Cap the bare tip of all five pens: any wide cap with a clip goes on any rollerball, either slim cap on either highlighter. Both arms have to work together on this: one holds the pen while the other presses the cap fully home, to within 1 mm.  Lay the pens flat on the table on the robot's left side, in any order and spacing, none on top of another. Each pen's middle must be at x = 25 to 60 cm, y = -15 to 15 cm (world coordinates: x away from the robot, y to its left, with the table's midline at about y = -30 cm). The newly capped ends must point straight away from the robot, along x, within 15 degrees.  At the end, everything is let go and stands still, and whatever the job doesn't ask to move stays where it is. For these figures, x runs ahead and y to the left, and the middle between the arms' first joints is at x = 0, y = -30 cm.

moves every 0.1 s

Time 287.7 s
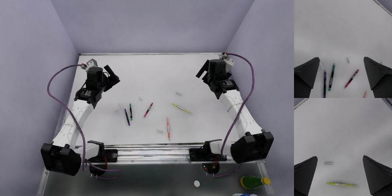C560 R585679388531555578585521452087 L449681380503555584582451529086

R498501498499496499460 L500502498497497499460
R495503497498492498460 L500503496495494497460
R491506493497484496461 L500507493490488495461
R489507490496478495488 L499506492488483493488
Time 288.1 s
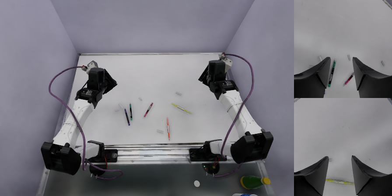C560 R583682386525558577589518458042 L450684378501561579579451536041

R487506488496474494492 L498505491486479492492
R486503490498472494500 L496505490486476491500
R483505490498470493500 L495509489485475492500
R483509490497469493500 L494513487484474492500
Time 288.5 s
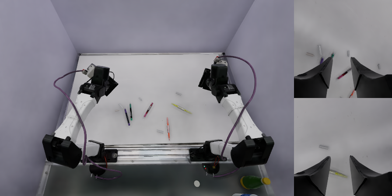C560 R579686382509563577597512480038 L451688376493573568567453557037

R483510490498469493500 L494516487483474492500
R483510490498469494500 L494517486484474492500
R482512489498469494500 L495518486484474492500
R482513490498468494500 L496519485484474492500
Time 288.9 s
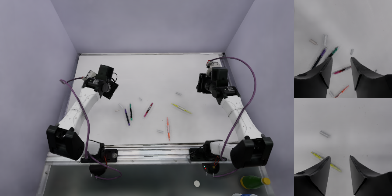C560 R575691379491567574600506506038 L451695372487585551548460578037

R482516488498468494500 L496521486484475493500
R483520487497468494500 L497523486484475492500
R483524487497468494500 L498525486484475492500
R482526487496468494500 L499527486483475491500
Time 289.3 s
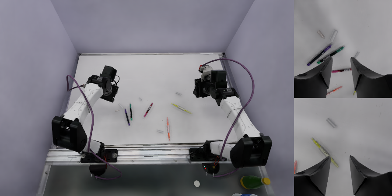C560 R570698375475571566594502533038 L451704368484593533527472592037

R482530487495468494500 L500530485483476491500
R483532487495468494500 L499533484482476490500
R482533486495468494500 L499537483482476490500
R482533486496469495500 L499540480481476491500
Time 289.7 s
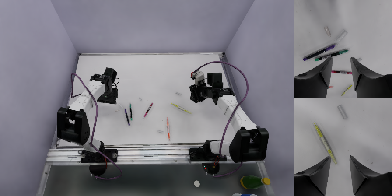C560 R567708371464577553582499557038 L451713366487598516505485599037

R485523489497476497500 L500532482485482493500
R485521490498477498500 L500523486488486495500
R485518491498479498500 L500514490492489496500
R485519490498480498500 L499512492493491497500
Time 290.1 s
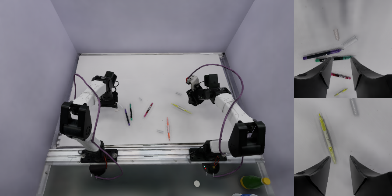C560 R565713369459579545572498570038 L452720363491599505493494600037

R486518490498482499500 L499512492493492498500
R488515491498485500500 L498510492494494498500
R489512493499487500500 L498506494495496499500
R490510494498488501500 L497504494496497500500
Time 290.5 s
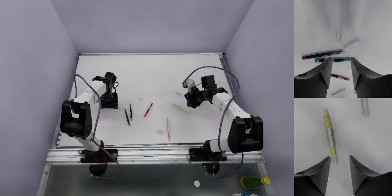C560 R563719367456582537562498579038 L452722362493600502488497599037

R489510494498489501500 L498503494496497500500
R490509494498489501500 L498503494496497500500
R490509494498490501500 L498503494496498500500
R490506494499491501500 L497503494497498501500
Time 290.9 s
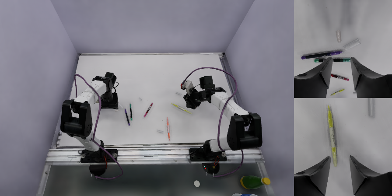C560 R563722366455583533556498583038 L452723362494600501487498599037

R491504494499493502500 L498501496
R492502495499495502500 L498500496
R493501495499496503500 L498500496
R493501496499496503500 L499500497
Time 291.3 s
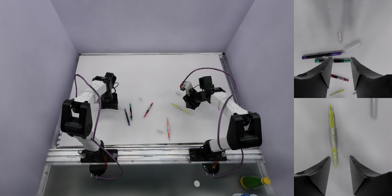C560 R562722366454583532555498584038 L452723362493600500486500599037

R493501496499496503500 L499500498
R494501496499497502500
R495501497
R497501498
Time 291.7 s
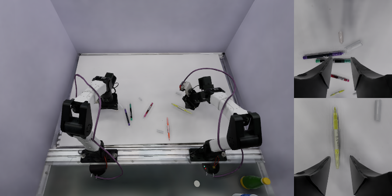C560 R560722365452582530552499585038 L452723361493600499485500599037

hold
hold
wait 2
R495503500 L498507500
R490506502 L497514501500499500500
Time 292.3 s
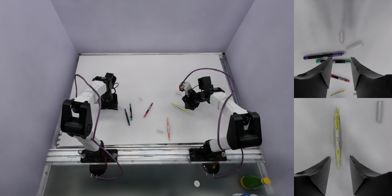C560 R560723365451582529551500586038 L451724360493600498485501599037

R485515503 L495524502
R485520506501501500500 L495528506502498500500
R490519509502502499500 L496526509503498500500
R496516512504504499500 L498520510504499499500
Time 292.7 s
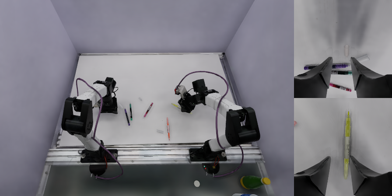C560 R555729362450583523548504588038 L450731358492600495484504599037

R499512514505504499500 L499513512505499499500
R502512513505504499500 L499510511504499499500
R502509513504504499500 L500508510503500499500
R502508512505504499500 L500508508
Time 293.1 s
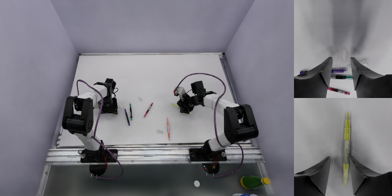C560 R554733363450583524548504588038 L450734359493600496483502599037

R502507512505504499500 L500509506
R503505511504504499500 L500508505
R503506511504504498500 L500508505
R503506511504504498500 L500507506
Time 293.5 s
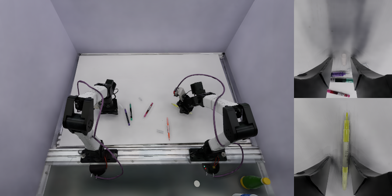C560 R554735364449582525548503588038 L450736359493600496483502599037

R503506510504504498500 L500506506
R503506508503504498500 L500505506
R504506505501504498500 L500505506
R504506504501503498500 L500505506
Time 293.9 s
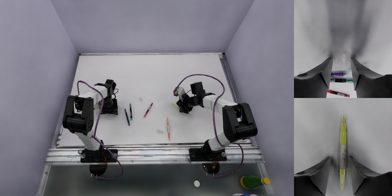C560 R554735365449581527548501587037 L450736359493600496483502599036

R504506503500503498500 L500505506
R504506503500503498500 L500505506
R504506503500503498500 L500505506
R504506503500503498500 L500505506
R504506503500503498500 L500505506
R504506503500503498500 L500505506
R504505502500503498463 L501504506
R503504501500502498463 L501503506
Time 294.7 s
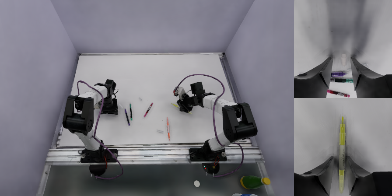C560 R554735365449581528548500587017 L450736359493600496483502599036

R502500500499501499476 L501502505501500500500
R501496498499500500493 L502501505
R500483497499500500493 L502501505500500500464
R499471497498500500493 L502501505500500500464
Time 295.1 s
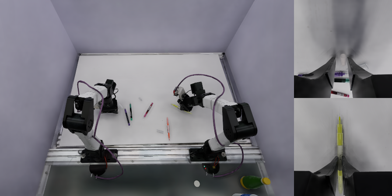C560 R554735365449582527548502587009 L450737360493600497483502598016

R491459497495503503493 L501500506500500500476
R481447502495505507493 L501499505500500500492
R478450504496506508493 L501499505500500500492
R469452499492508512493 L502488505501500500492
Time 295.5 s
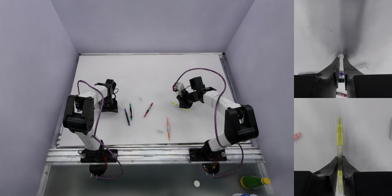C560 R550725365447582523550508586009 L450737360493600496483503598009

R463453496487511514493 L502478505
R455453496485513517493 L502470506501504499492
R452454498484514518493 L502464507502508498492
R464468497486512515493 L501469506503508498492
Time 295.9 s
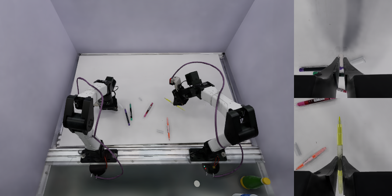C560 R538715364439577519556525579009 L450732361493600495484504599009

R463476497484512515493 L502473504503516497492
R460477498483513516493 L503477503503522496492
R451478500482514518493 L504477506503528495492
R446478504484515520493 L505476508504530494492
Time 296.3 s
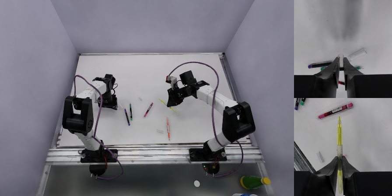C560 R529713360434574512560543568009 L450728361493600496498504600009

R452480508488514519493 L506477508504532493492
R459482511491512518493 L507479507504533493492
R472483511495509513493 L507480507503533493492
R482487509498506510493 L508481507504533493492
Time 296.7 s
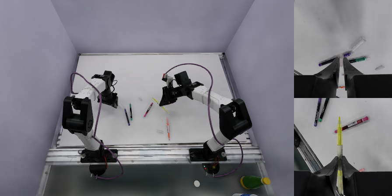C560 R518711361426566511560559554009 L451723362496600499529502596009

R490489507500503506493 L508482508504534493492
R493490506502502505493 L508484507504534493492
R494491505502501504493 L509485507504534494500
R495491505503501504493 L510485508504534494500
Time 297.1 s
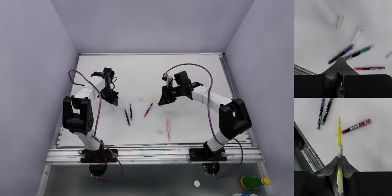C560 R517710362425565512560561552009 L451720363499600501551499586000

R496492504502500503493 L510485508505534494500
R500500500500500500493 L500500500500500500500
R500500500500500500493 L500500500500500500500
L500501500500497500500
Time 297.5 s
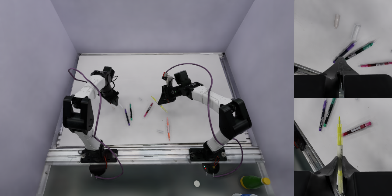C560 R516710362423563512559562552009 L451719363501600501562499578000

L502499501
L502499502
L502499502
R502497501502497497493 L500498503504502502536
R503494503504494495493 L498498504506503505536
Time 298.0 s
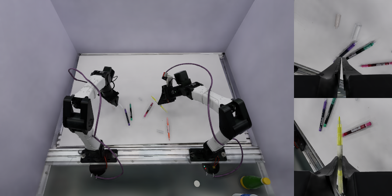C560 R516710362424563512559562552009 L451719363500600501562499578019

R506488506508488491493 L496497505511506510530
R508482510512483488493 L494496508517509514500
R512482510514480485493 L493493511521510517500
R516487507515479483493 L491490515524511518500
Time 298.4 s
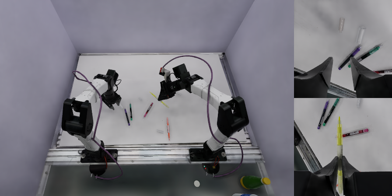C560 R516703366426566509554551566009 L450721361488599510568501573036

R519494504514479480493 L489491518525511519500
R520499503512479480493 L489494519524511518500
R518501502510483483493 L491494518520508514500
R518502501509485484493 L492492519519507512500
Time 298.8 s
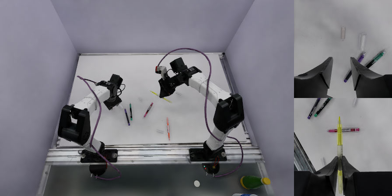C560 R518701368432573506547537580009 L448722361476594524574501567036

R518502501508486485493 L493491520518507511500
R516499503509486485493 L494492517518507512500
R513499504508489488493 L496491516515506509500
R514500503508488488493 L498490515513505507500
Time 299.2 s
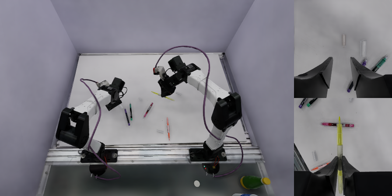C560 R520701369439579504540526588009 L446723363468588536577502563036

R515500504508487487493 L498489515511504505500
R513500504507490489493 L499490513509503503500
R511500503505493491493 L500490511508503502500
R510501499503496493493 L501490510507502501500
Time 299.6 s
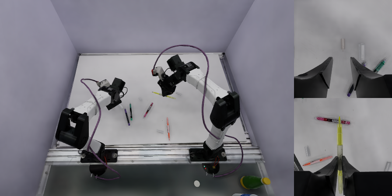C560 R521701370443582504534519592009 L445722364467586539578502562036

R509500499502498494493 L501491508506502501500
R508499500501498495493 L501494505504501501500
R508499499501499495493 L500498503
R506498500501499496493
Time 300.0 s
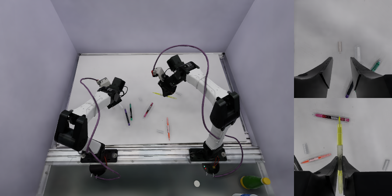C560 R523701370446584504533517593009 L446720367466583545579499561036

R504498501
R502499500 L500502499
L500502499
L500502499
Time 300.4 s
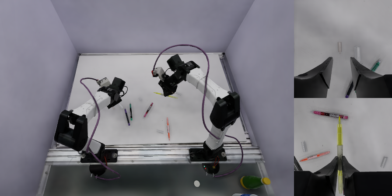C560 R524701370448585504533515593009 L446720367466583545579499561036

L500502498
L500502499
L500502499
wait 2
L499508500
L497516500
L496525501
L495528504499499499500
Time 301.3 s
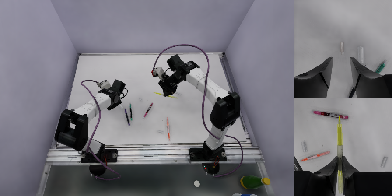C560 R524701370448585504533515593009 L445723365466583544579501561036

L497525507
L497519509
L499515508
L500513507
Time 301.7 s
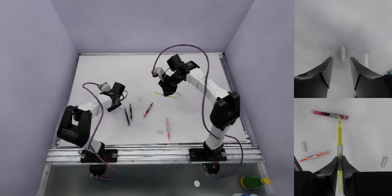C560 R524701370448585504533515593009 L444731366465583543579502562036

L500512506
L500511505
L501511504
L501511504
